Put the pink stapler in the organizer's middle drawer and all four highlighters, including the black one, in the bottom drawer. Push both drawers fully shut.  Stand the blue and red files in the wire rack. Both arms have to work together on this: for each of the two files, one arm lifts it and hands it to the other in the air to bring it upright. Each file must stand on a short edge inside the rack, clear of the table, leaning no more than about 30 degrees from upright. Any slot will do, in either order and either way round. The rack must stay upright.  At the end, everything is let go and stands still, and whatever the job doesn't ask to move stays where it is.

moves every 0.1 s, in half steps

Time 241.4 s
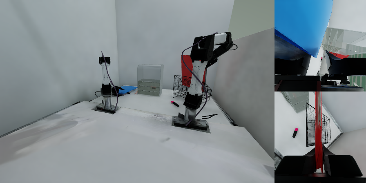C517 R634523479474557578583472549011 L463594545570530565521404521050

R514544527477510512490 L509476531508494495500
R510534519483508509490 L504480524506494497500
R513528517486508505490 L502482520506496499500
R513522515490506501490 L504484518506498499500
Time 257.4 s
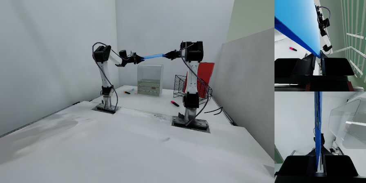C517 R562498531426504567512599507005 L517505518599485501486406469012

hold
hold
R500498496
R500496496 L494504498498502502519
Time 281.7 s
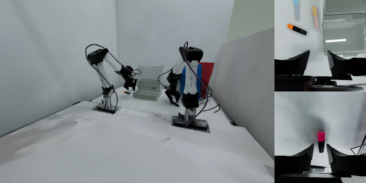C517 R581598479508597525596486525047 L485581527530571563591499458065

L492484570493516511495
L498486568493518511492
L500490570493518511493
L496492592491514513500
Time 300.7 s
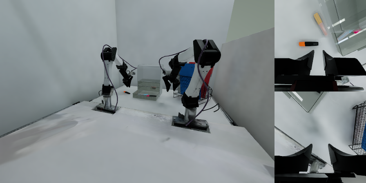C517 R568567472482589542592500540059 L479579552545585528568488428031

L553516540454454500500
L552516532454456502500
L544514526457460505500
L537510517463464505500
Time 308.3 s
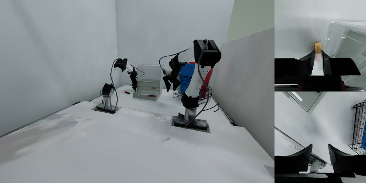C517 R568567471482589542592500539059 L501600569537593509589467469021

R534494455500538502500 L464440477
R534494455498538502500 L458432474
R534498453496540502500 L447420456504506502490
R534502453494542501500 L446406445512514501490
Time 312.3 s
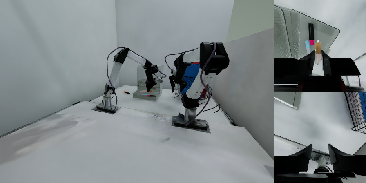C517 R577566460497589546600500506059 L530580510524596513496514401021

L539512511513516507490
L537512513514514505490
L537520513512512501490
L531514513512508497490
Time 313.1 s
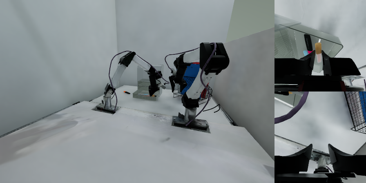C517 R577566460497589546600500506059 L537593511520597513489515402021

L517496507510504495490
L513496507510504495490
L511498507508504497490
L510500505508504497490
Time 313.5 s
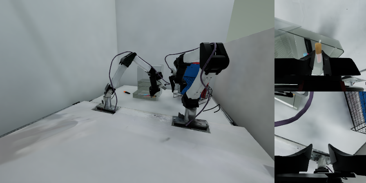C517 R577566460497589546600500506059 L539596511521597513488516402021

L508500505508502499490
L506494504508502499490
L504488504508502499490
L506486504506502497490
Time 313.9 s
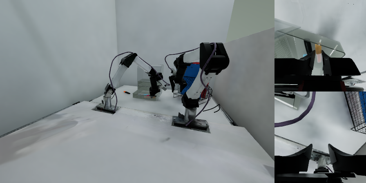C517 R577566460497589546600500506059 L539597511521597514488517402021

L506486504506502497490
L504486504506502497490
L504488504506502497490
L504488504506502497490
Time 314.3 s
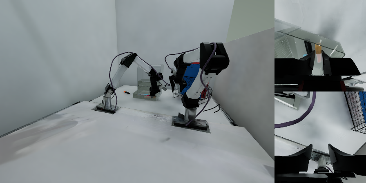C517 R577566460497589546600500506059 L539597511521597516488518402021

L502488502
L502488502
L502488504
L502488502
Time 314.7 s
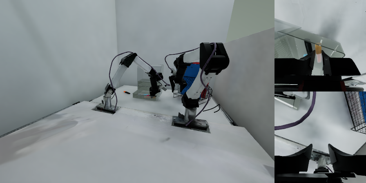C517 R577566460497589546600500506059 L539597511521596517487520403021

L502488504
L502490502
L502490502
L500490502
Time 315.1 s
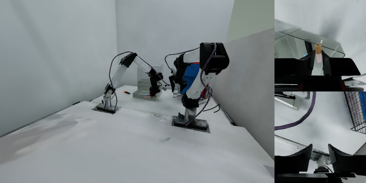C517 R577566460497589546600500506059 L539597512522596517487520403021

L500490502
L500492500
L500496500
hold
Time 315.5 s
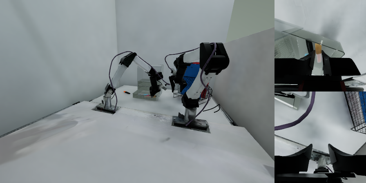C517 R577566460497589546600500506059 L540595512523596518487521403021

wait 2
L498500498498500502514
L498502498498500502510
L498500498498500502509
hold
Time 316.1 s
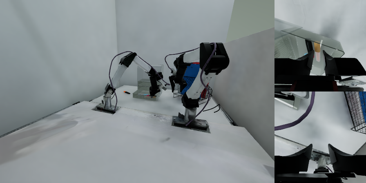C517 R577566460497589546600500506059 L539595511522596517487520403031

hold
L504500500
L504478498
L502458498
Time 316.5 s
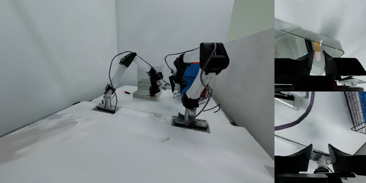C517 R577566460497589546600500506059 L539595511521596517487520403031

L495418494
L485384493500498498500
L466386495503482492500
L448406502503468486500
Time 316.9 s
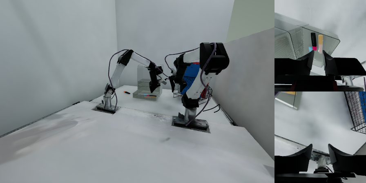C517 R577566460497589546600500506059 L538580511525595518489521403031

L429448504503454486500
L417484507501446490500
L420504516501440490500
L432506520503438486500
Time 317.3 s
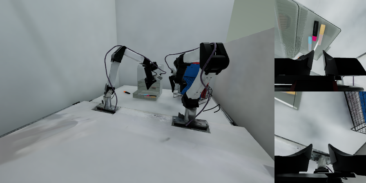C517 R577566460497589546600500506059 L527574511526594523510521403031

L438498523505438482500
L442492523508436479500
L442490525510436479505
L440492525510436479505
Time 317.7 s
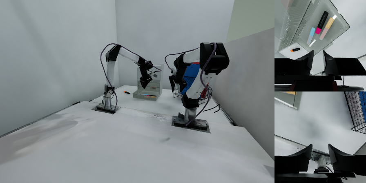C517 R577566460497589546600500506059 L517571512526591531537521409033

L438494525508436479505
L438496525508436481500
L438496525508436481500
L438496525508436481500
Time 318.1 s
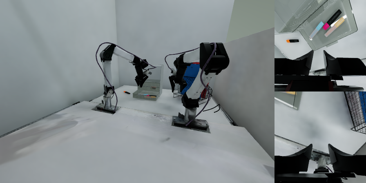C517 R577566460497589546600500506059 L507568514525588540561518423036

L436498525508436481500
L434500527507436483500
L435500529507436483500
L435504529507436485500
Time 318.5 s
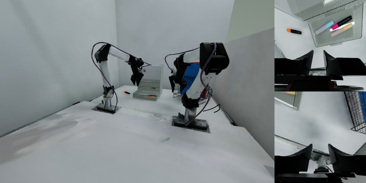C517 R577566460497589546600500506059 L499566516522585547579513440036

L435508531505436484505
L435510533503436486505
L437512535501436486505
L437516535499436488500
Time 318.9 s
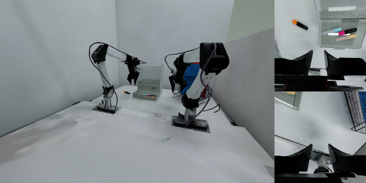C517 R577566460497589546600500506059 L490564521515583554594504467041

L437522535497438490500
L437526535495438492500
L441530539491438493500
L442536541489438493500
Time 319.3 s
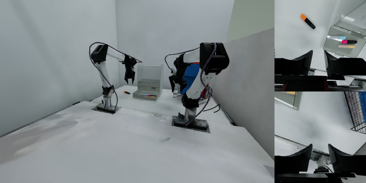C517 R577566460497589546600500506059 L482565526506584554600497494042

L450542550484440495500
L459542559482440495500
L472542570480442494505
L480546573479444492505
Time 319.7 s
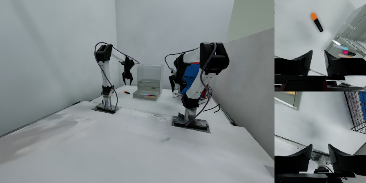C517 R577566460497589546600500506059 L475569535494588547598495521044

L484554575475446492500
L486560573470448494500
L488560569470450494500
L489558557472456496500
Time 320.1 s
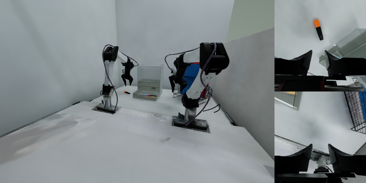C517 R577566460497589546600500506059 L474574546489593536591495542046

L489552541474462496500
L490540521480472498500
L491536515482476499500
L491536513484480501500
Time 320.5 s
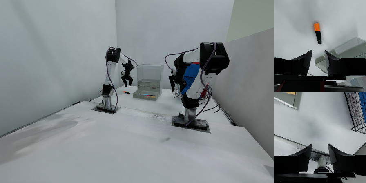C517 R577566460497589546600500506059 L474578553488596527584496554046

L491538515484480501500
L487540515484480503500
L487538509484482503500
L487536509486484503500
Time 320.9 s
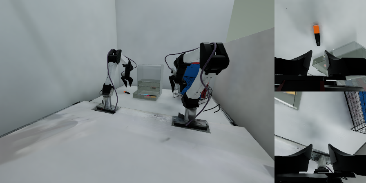C517 R577566460497589546600500506059 L474580556488597521580497560046

L487534509486484503500
L487536509486484503500
L488534505488486503500
L488532499490490505500
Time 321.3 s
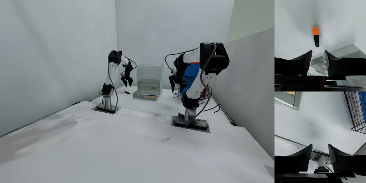C517 R577566460497589546600500506059 L473581559488597519578498563046

L489530493490492505500
L490526495492492505500
L490528495492494505500
L490528495492494505500
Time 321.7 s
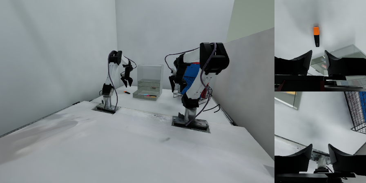C517 R577566460497589546600500506059 L473582558487598517577499564046

L490526495494494505500
L490516497496496504500
L492504501
L494498501
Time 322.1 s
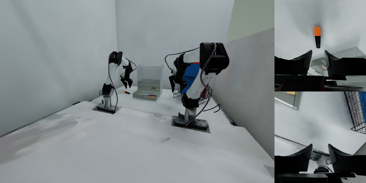C517 R577566460497589546600500506059 L473585558486598514575502566046

L496498500
hold
hold
hold
